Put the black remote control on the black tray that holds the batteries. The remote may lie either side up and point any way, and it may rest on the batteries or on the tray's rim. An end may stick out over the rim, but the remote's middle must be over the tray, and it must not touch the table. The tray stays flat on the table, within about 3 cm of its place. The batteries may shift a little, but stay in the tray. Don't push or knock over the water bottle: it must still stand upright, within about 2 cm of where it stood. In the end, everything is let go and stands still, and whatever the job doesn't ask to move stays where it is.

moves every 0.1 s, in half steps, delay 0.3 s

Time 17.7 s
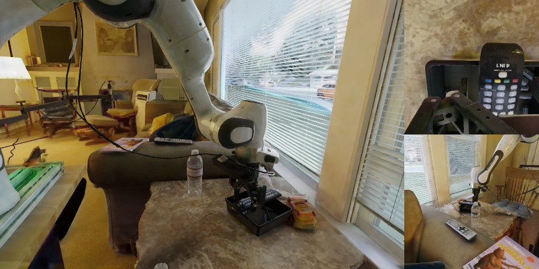C516 R540602398501600501445500583085e458461362

R448368490499502508500
R443386489501502507500
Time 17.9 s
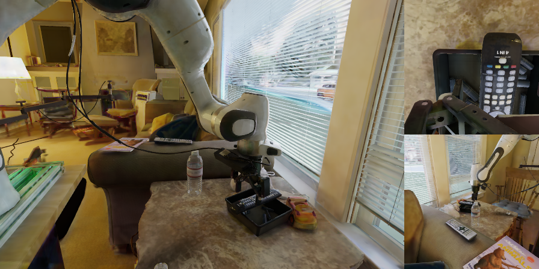C516 R541597398502600501445501583088e456457361

R447426491502502509500
R451458493502502509500
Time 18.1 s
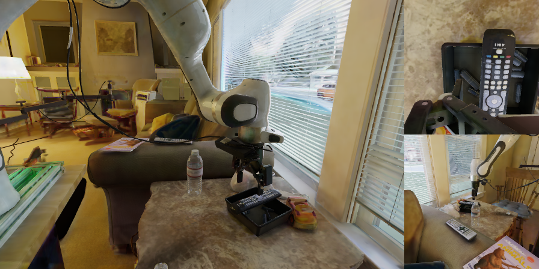C516 R541584398503600499444502583088e453449361

R459480496502502509500
R466488498502502509500
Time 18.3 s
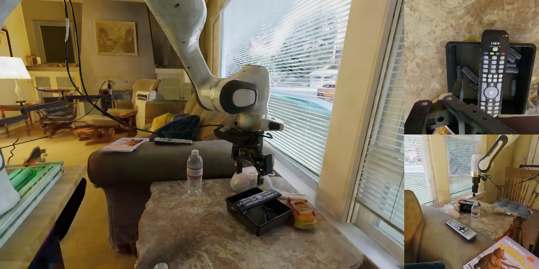C516 R540579398503600499444502583088e451445360

R470490500504502507500
R474486501504502507500
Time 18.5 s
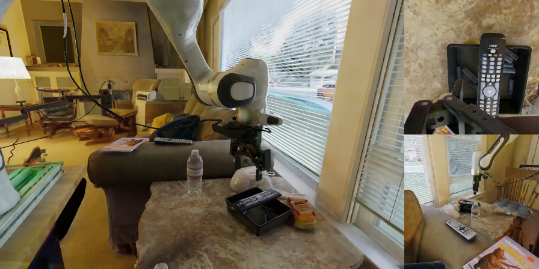C516 R538576397503600499444502583088e449442359

R479486500502502506500
R486486499
